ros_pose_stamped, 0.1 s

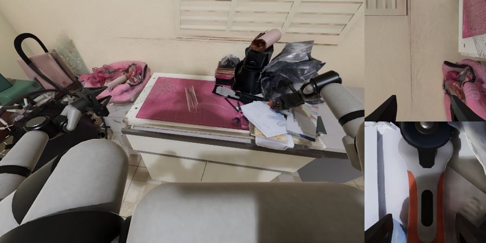R 594 -449 34, 47 14 -87, 29 -96 0, 51. L 545 389 154, 86 -51 0, 0 0 -100, 44. Base. Camera 63 60 472, 69 0 -72, 0 -100 0
right_pose: {position: {x: 0.5942, y: -0.4487, z: 0.0345}, orientation: {x: -0.957, y: -0.140, z: -0.250, w: 0.039}}
right_gripper: {position: 0.0511}
left_pose: {position: {x: 0.5449, y: 0.3895, z: 0.1536}, orientation: {x: -0.351, y: 0.615, z: -0.613, w: 0.350}}
left_gripper: {position: 0.0442}
base: {forward: 0.0000, left: 0.0000, turn_left: 0.000}

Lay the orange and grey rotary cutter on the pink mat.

right_pose: {position: {x: 0.5967, y: -0.4477, z: 0.0285}, orientation: {x: -0.957, y: -0.140, z: -0.250, w: 0.039}}
right_gripper: {position: 0.0518}
left_pose: {position: {x: 0.5449, y: 0.3894, z: 0.1535}, orientation: {x: -0.352, y: 0.615, z: -0.613, w: 0.350}}
left_gripper: {position: 0.0447}
base: {forward: -0.0003, left: 0.0002, turn_left: 0.000}
